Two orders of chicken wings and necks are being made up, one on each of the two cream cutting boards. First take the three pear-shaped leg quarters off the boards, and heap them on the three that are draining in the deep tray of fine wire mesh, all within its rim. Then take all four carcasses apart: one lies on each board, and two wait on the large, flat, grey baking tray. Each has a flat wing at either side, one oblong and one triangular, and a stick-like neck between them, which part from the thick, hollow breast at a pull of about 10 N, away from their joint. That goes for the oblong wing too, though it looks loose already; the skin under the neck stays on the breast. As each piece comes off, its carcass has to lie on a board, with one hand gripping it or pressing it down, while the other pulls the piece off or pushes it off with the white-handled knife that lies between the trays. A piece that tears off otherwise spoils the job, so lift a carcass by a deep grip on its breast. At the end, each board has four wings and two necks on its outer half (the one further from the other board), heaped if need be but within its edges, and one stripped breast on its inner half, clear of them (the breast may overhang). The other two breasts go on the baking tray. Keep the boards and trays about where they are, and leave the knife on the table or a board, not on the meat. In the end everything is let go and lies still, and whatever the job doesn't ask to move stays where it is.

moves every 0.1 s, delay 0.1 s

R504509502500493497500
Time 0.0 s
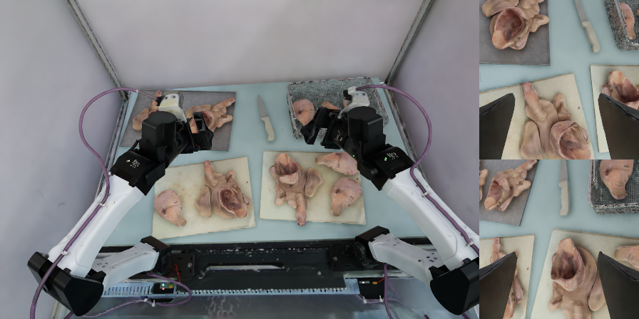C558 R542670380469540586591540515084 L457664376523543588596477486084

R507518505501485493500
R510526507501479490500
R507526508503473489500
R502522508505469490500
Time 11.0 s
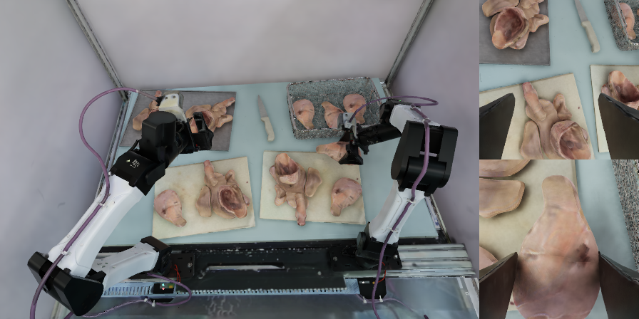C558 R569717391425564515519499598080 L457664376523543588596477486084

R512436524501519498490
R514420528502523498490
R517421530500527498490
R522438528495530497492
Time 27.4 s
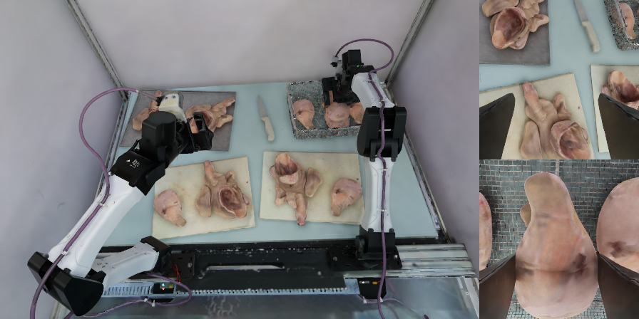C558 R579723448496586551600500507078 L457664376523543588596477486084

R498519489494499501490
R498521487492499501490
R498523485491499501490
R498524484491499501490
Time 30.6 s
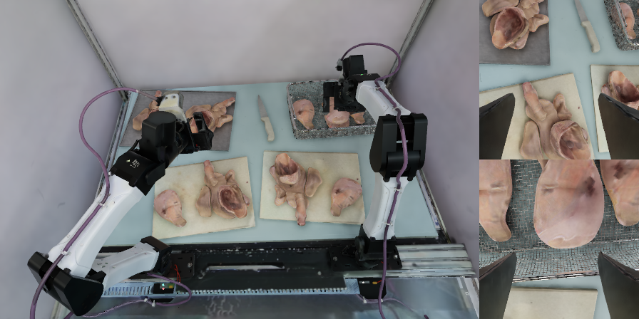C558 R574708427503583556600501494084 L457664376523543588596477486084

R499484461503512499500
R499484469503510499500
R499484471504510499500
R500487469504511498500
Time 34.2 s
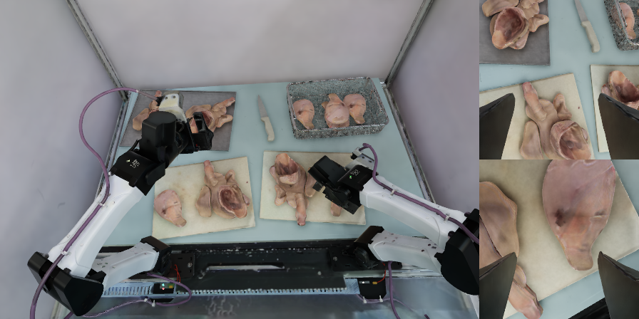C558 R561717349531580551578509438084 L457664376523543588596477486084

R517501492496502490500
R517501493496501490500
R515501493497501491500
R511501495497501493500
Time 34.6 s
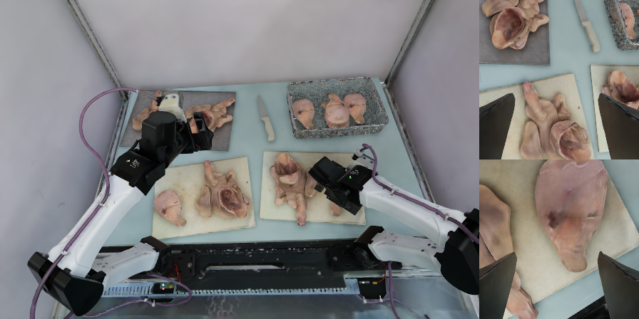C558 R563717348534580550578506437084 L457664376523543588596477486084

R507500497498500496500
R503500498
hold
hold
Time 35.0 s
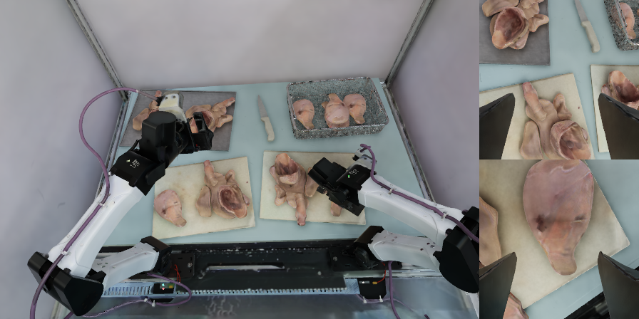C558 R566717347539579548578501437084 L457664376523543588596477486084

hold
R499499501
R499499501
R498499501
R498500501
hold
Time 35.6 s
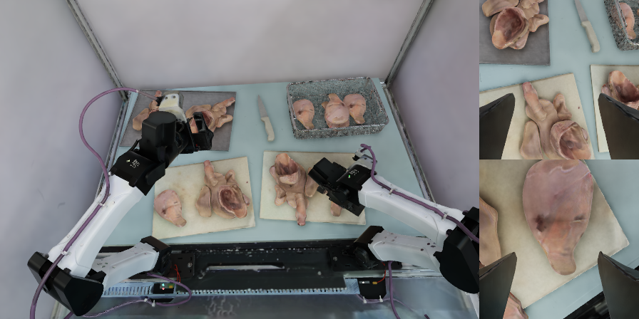C558 R566717347538579548578501437084 L457664376523543588596477486084

hold
R499514500
R500529501
R501536502
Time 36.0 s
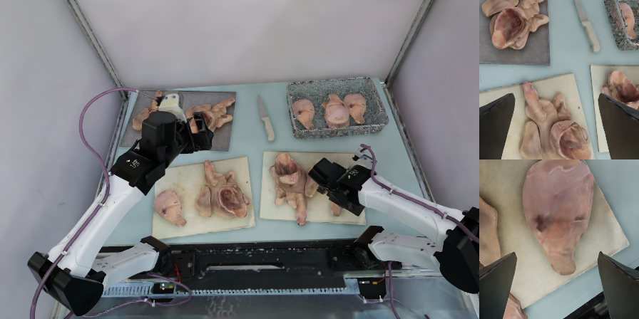C558 R566718347538579548578501437084 L457664376523543588596477486084

R500536504
R499522512502501502500
R501513517503501503500
R504506521503501503500
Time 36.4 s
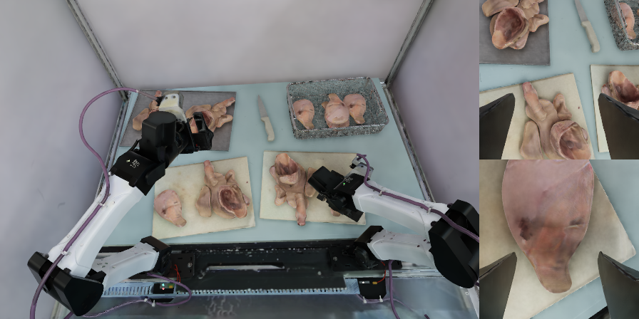C558 R568728347540579547578498437084 L457664376523543588596477486084

R507505520502500503500
R506505517
R503506514499498502500
R500506509499497502500
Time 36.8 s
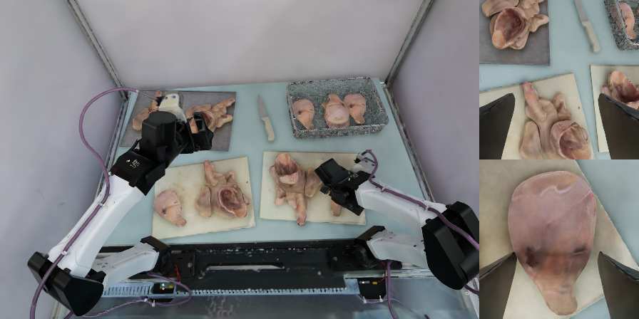C558 R571728353541578548576500435084 L457664376523543588596477486084

R500507507499498502500
R500507507499498502500
R501508508
R502509508
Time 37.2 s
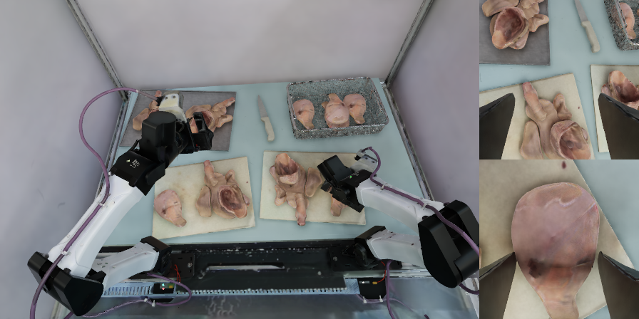C558 R572728355540578548577500437084 L457664376523543588596477486084

R502509507
R501508504
R500507502
R499506500
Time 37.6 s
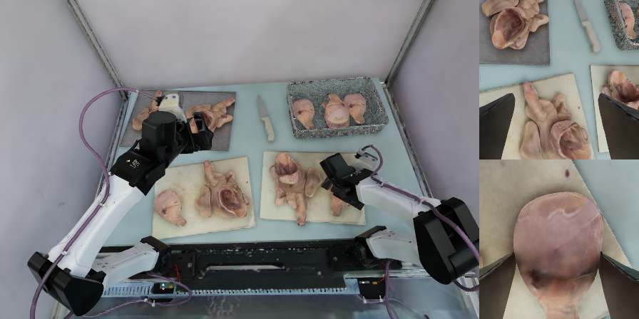C558 R573729357540578549578500437084 L457664376523543588596477486084

R499506500
R499506499
R499505500
R499505499
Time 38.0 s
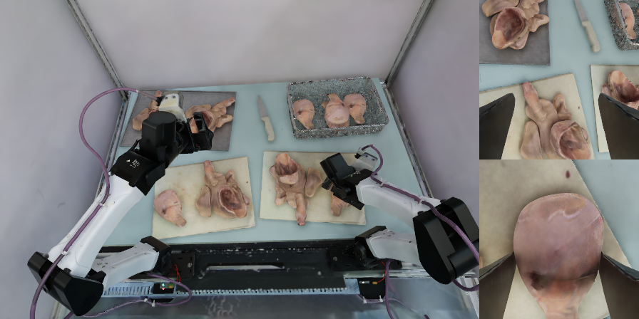C558 R573730357539578549578500437084 L457664376523543588596477486084

R499504499
R499503499
R498503499
R498502499
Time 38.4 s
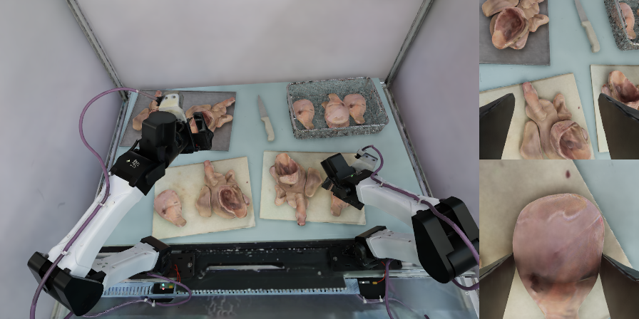C558 R573730357539578549578500437084 L457664376523543588596477486084

R498501499
R499501499
hold
hold
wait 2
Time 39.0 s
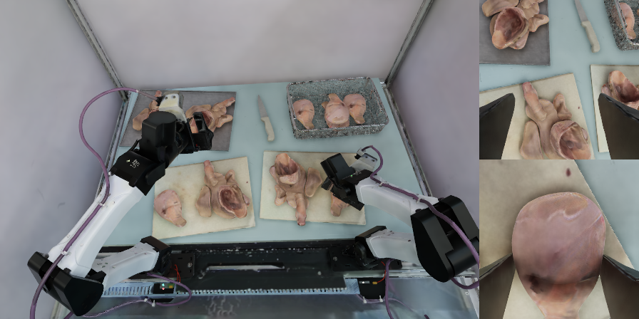C558 R573731357539579548578500437084 L457664376523543588596477486084

hold
hold
hold
hold
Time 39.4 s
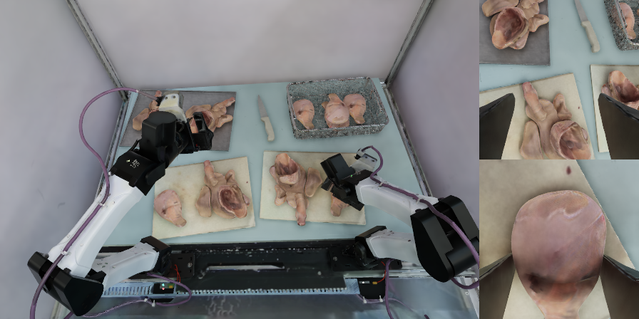C558 R573731357538579548578500437084 L457664376523543588596477486084

R500498500501500500469
R500498500501500500469
R500498501501500500473
R500498500501500500475
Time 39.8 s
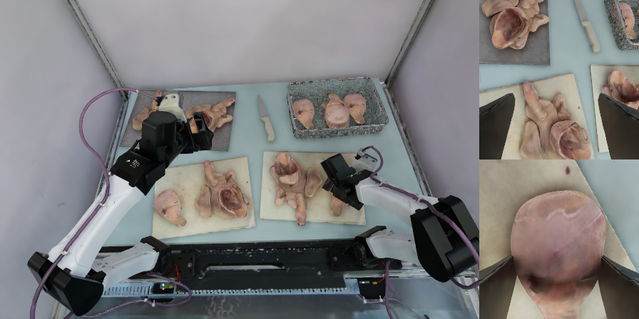C558 R573731357538579548578501437078 L457664376523543588596477486084

R500498500501500500476
R500498500501500500476
R500486505503500500490
R500473509505501499490
R500462513507501499490
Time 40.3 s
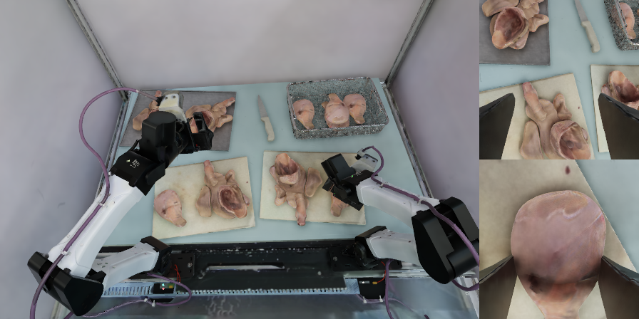C558 R573731356538579548578501437077 L457664376523543588596477486084

R499450522511502499490
R498454528513502500490
R498463526512502499490
R500476520510502498490
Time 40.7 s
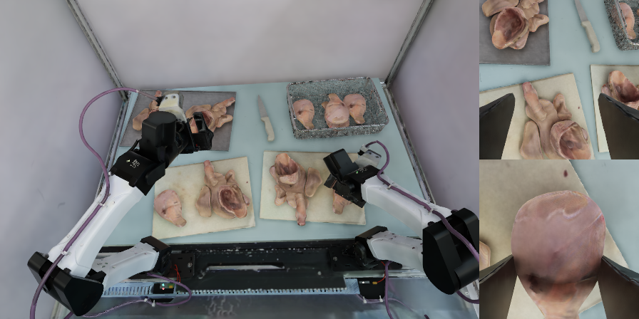C558 R573724356537579549578502437077 L457664376523543588596477486084

R502481516508502497490
R502481518508502498490
R501481520509502498490
R501481519509502498490
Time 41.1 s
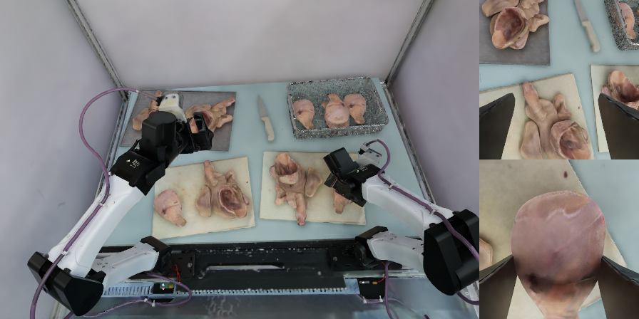C558 R573723356537579548578502437077 L457664376523543588596477486084

R501484516508502498490
R503490511506502498490
R502496507504502499490
R501498504
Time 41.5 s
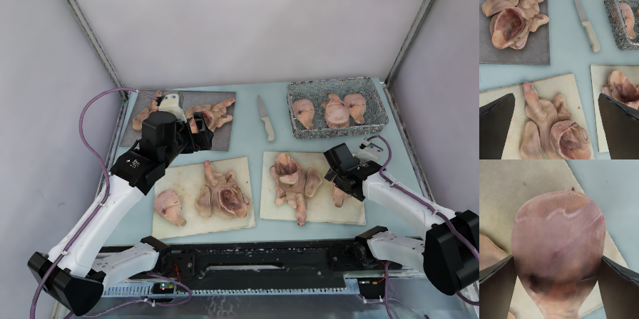C558 R573719360539576552577504436077 L457664376523543588596477486084

R499499503
R499500502
hold
hold
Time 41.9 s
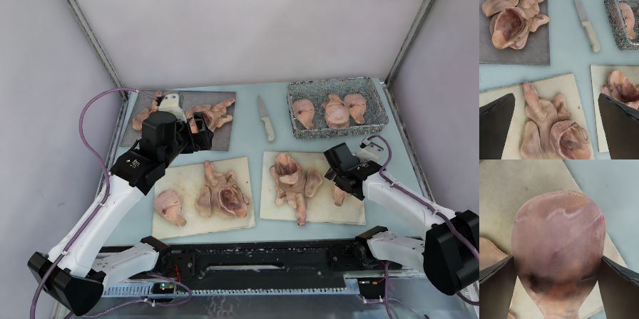C558 R573718361539575553577505436077 L457664376523543588596477486084

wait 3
R502498505500498500490
R503495510499497500490
R506490521499493500490
R508486529499490500490
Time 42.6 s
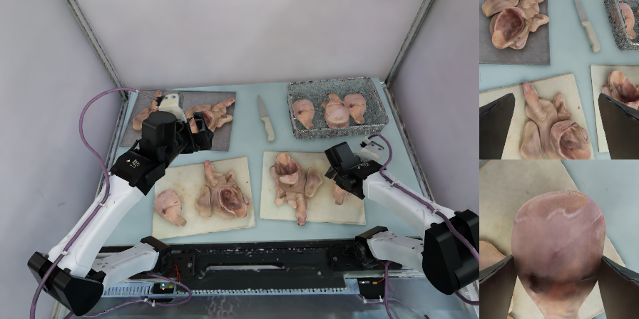C558 R574718362540574553577505436077 L457664376523543588596477486084

R506482538499486501490
R504480542499483502490
R500482539499482503490
R499482541499481503490
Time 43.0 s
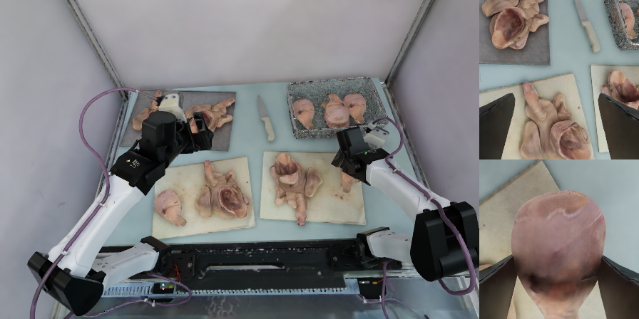C558 R580713372540574554579501439077 L457664376523543588596477486084

R499483542500479503490
R498484540500480504490
R499485544501480504490
R499484546502479504490
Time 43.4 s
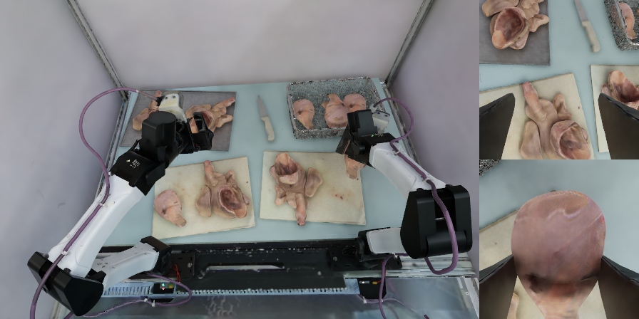C558 R584709383534576555586498449077 L457664376523543588596477486084

R499484549502479504490
R501485552503479505490
R501485553504479505490
R501485554504478505490
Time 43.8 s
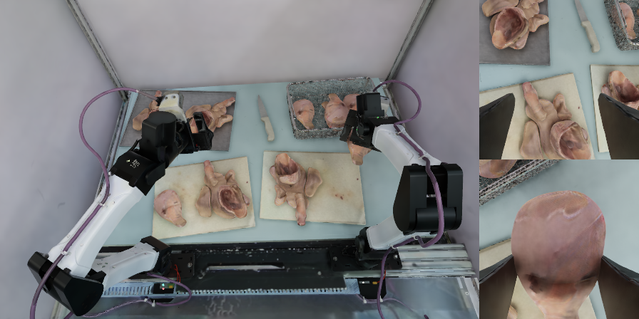C558 R588708396527579555591497459077 L457664376523543588596477486084

R501485555505478505490
R500484555505477505490
R500484554505477505490
R501484552504477504490
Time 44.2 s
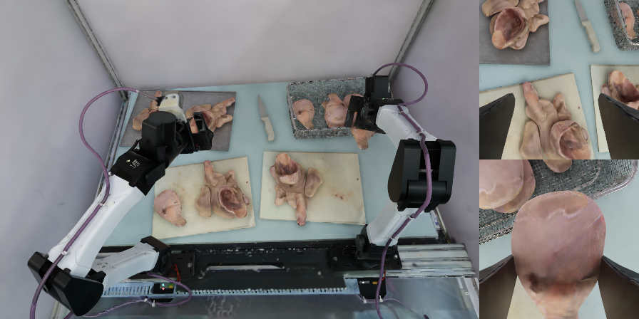C558 R592707412520579558596497471077 L457664376523543588596477486084

R500485549503477505490
R500485547502477505490
R500486545502477505490
R500486544501477505490
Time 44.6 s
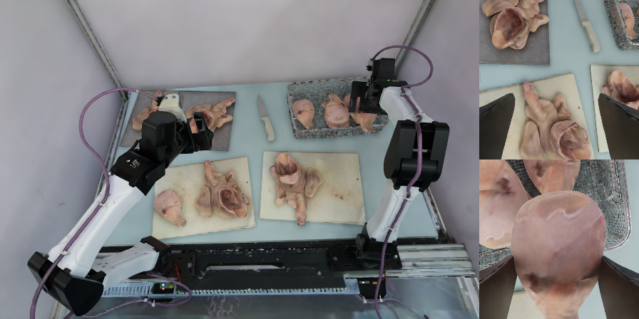C558 R597705425514579560598496482077 L457664376523543588596477486084

R499485543501477506490
R499488543501477506490
R498491541501478506490
R497493537501478506490
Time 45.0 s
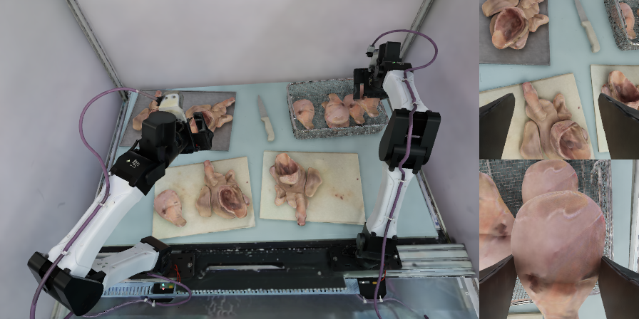C558 R602705443507580560600495496077 L457664376523543588596477486084

R494507527501482507490
R491518519501485508490
R487521509500488508490
R486509507502489508490
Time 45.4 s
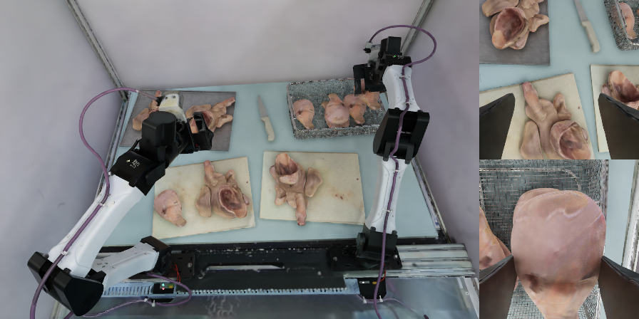C558 R605713450502582557600495504077 L457664376523543588596477486084

R486493508505490508490
R486478509508491507490
R486472509509491507490
R487472509509492507490
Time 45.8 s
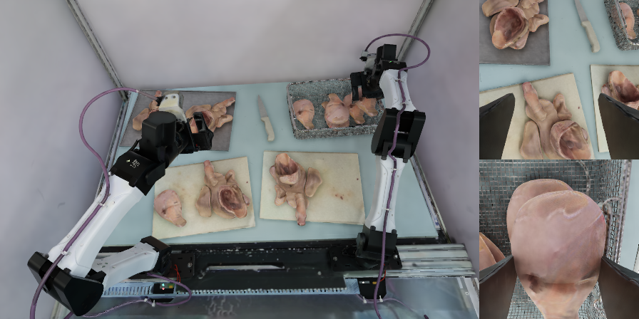C558 R605719450501584554600495505077 L457664376523543588596477486084

R487472509509492507490
R487473509509492507490
R488474508508493506490
R490476507507494505490
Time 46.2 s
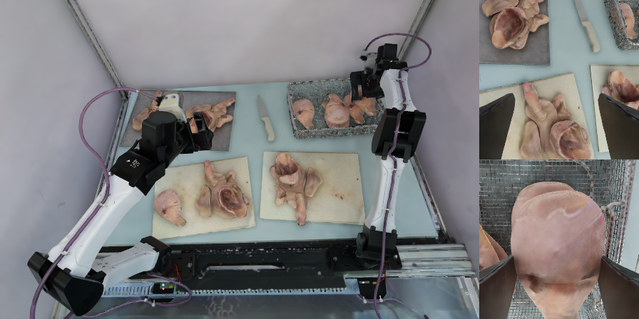C558 R604718451498583555600498508077 L457664376523543588596477486084

R491477506506496504490
R493488504505497503490
R495501502504498502490
R497515501
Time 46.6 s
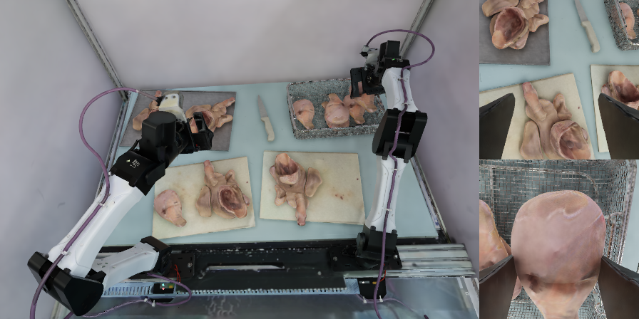C558 R602714453493580560599501512077 L457664376523543588596477486084

R499530499
R500540499
R500543498497501501490
R500533498
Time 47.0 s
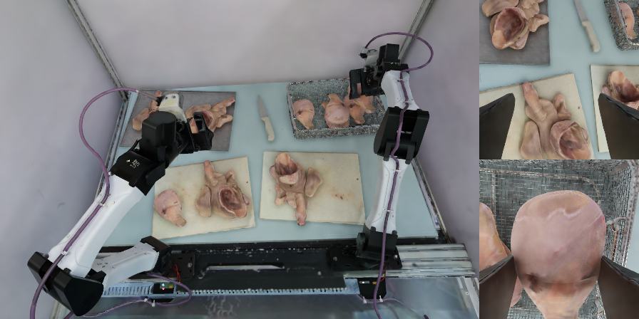C558 R601718453491579561599501513077 L457664376523543588596477486084

R500529497496501501490
R500528495495501501490
R499531492493501501490
R499534489492501501490
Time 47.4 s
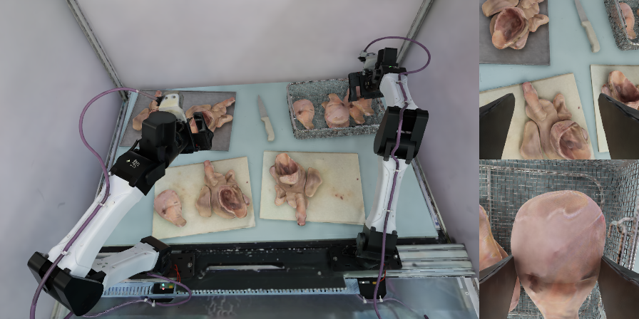C558 R601719453492578562599501513077 L457664376523543588596477486084

R499537488491501502490
R498539487490501502490
R498542485489501502490
R498544483488501502490
R498544483488501502490
R498544483488501502490
R498544483488501502490
R498544484488501502490
R498542484489501502490
R499537487491501502490
R499528489493501501490
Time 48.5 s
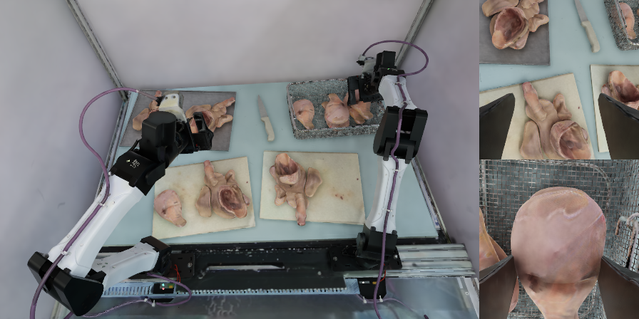C558 R601723452491580559599502513077 L457664376523543588596477486084

R499526489493501501490
R499525489493501501490
R499524489493501501490
R499524489493501501490
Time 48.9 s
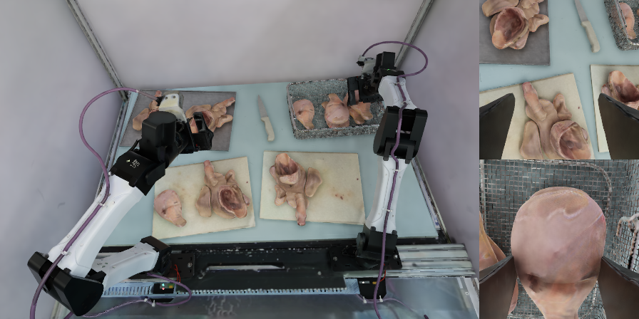C558 R601724452491580559599502513077 L457664376523543588596477486084

R499515493495501501514 L487505507499498502500
R500506497498500500507 L474509513498496504500
R500499501500499500506 L465513518497494506500
L462517520496495507500
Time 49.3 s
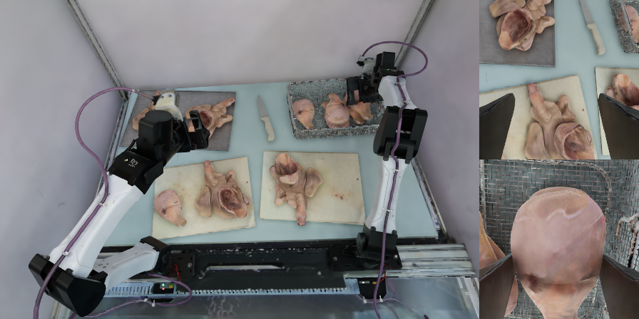C558 R601724452491580559599502513083 L450665379517543589597479492084

L464519520495497508500
L465518519495498508500
R500485500501500500500 L466517519496498507500
R500470500 L468514519497498507500
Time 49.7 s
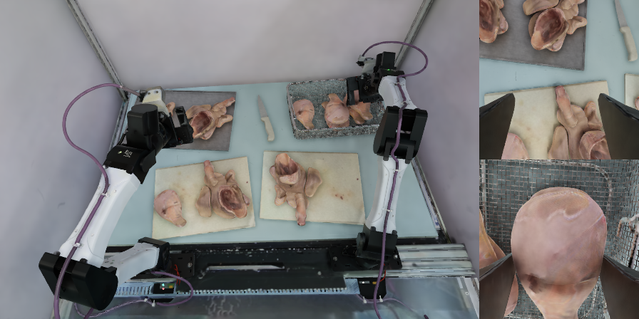C558 R601724452490580559599502513083 L437670385507550586599485500084

R500456500502500499500 L468512519498498507500
R500456500 L476507516499499505500
R500471498 L474506518499499505500
R500486495 L470506520500498506500
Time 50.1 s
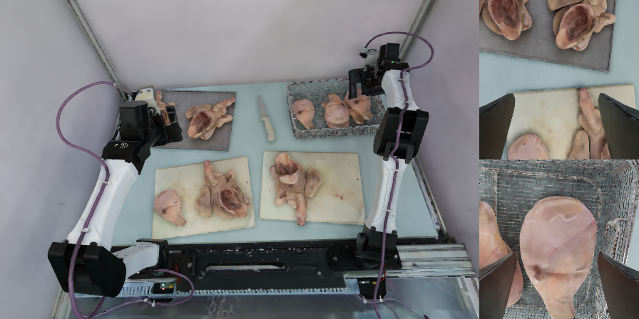C558 R601714454491578562599501514083 L429675388501554584599490505084

R499496490496501500500 L465505523500497507500
R486495482497500501500 L463504525500496507500
R473492476498498501500 L464501525501497507500
R461490470499497501500 L463500526501497507500
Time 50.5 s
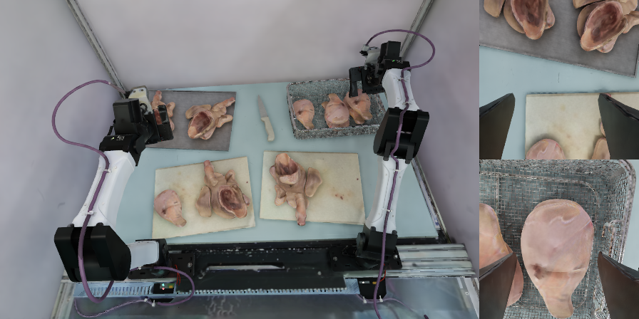C558 R601715452491578561599501514083 L419680393493558581599496511084

R467480481 L473497520502498505500
R459480482502497500500 L485494514503500504500
R458482485503498500500 L495491509504502502500
R457488476502498501500 L497489507504502502500
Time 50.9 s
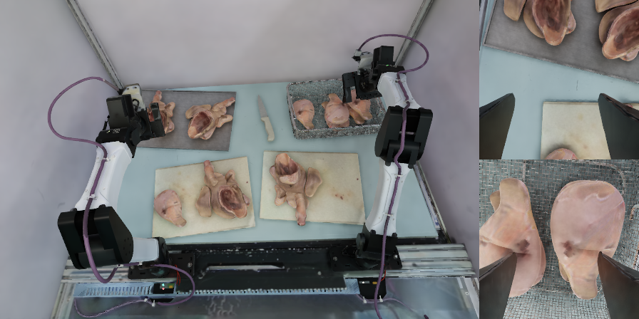C558 R591712445487578561598502519083 L411683397488560579599501514084

R467488480 L497489506504501501500
R468485482 L497490506504501501500
R467484483503501500500 L498491505503501500500
R462487476502500500500 L498494504
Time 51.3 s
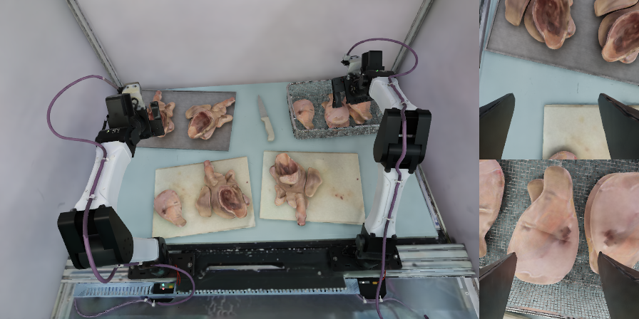C558 R581710439484577561598502522083 L411681398489558581599502513084

R467489480 L499497502
R467488480502500500500
R468489480502501499500 L500503500
R463492473501501499500 L500503499
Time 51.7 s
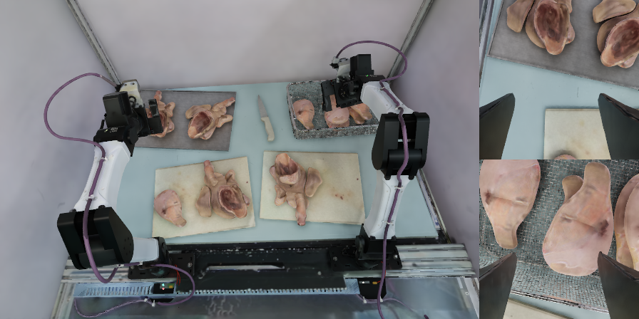C558 R571708434482576562597503526083 L410679399489556582599501512084

R469492478 L500503499
R468490479502500500500 L500502499
R470490479
R465493473501501500500
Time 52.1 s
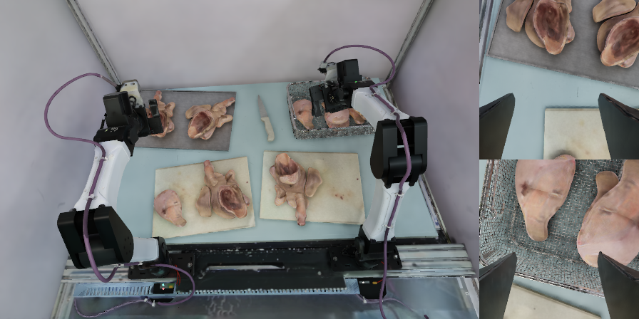C558 R561707428479576562596503529083 L410680399489557582599501512084

R472494478
R469493477501500500500
R470493477501501500500
R465495472501501500500
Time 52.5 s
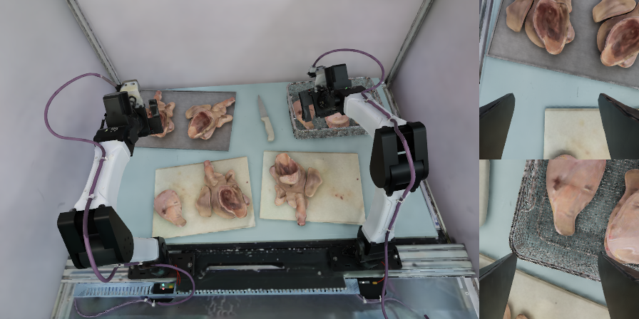C558 R550705422476575562595503532083 L410680399489557582599501512084

R472495477
R470494477501501500500
R472494478501502500500
R468496473501502499500
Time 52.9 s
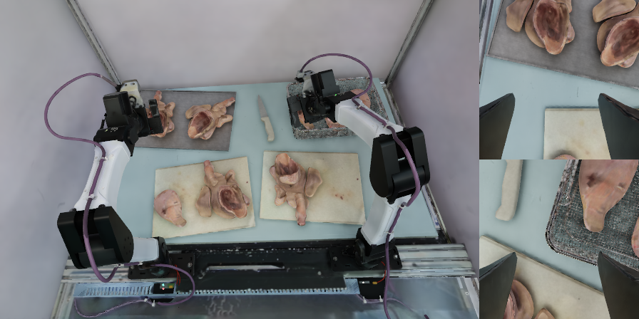C558 R540703417473574562593503536083 L410680399489557582599501512084

R475497477
R473497476500501499500
R474497477501502500500
R470498473
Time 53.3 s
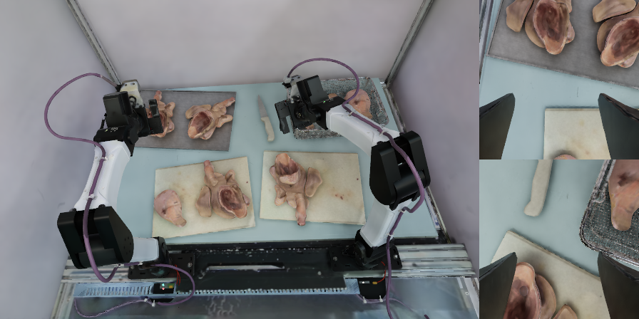C558 R529701410471573562592503539083 L410680399489557582599501512084

R476499476
R474499476501502499500
R476500477501502499500
R472502474
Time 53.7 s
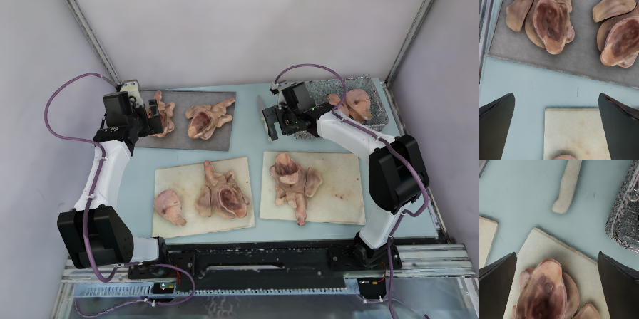C558 R519701404469572562591504542083 L410680399489557582599501512084

R478501478501502499500
R476502477
R476503478501503499500
R472503475502503499500
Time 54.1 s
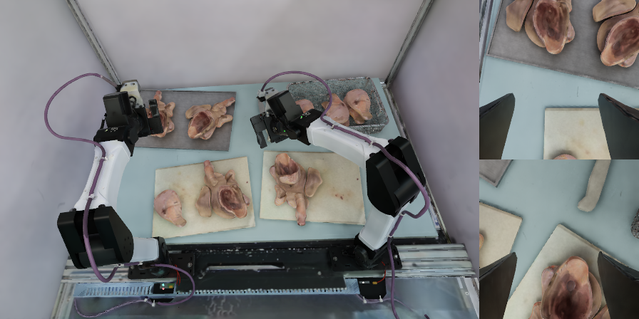C558 R510701398466572561589504545083 L410680399489557582599501512084

R477504479
R476506480501502499500
R477509481501503499500
R472511478501503499500
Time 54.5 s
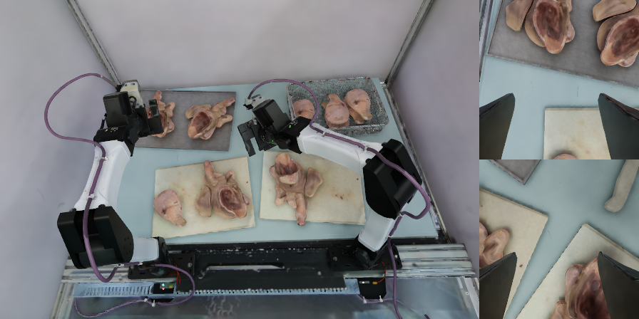C558 R500700391463570561587504548083 L410680399489557582599501512084

R477512482501503498500
R474515482500502498500
R474516484501503498500
R468515482502503498500
